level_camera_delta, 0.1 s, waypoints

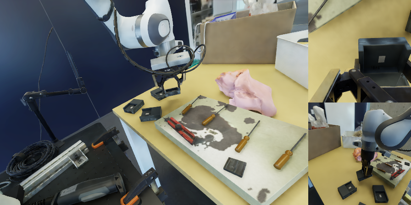R 11 304 609, 0 100 4, -100 0 -4, 66. Camera 377, -11 49 86, 97 22 0

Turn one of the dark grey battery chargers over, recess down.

R509504512472478496460
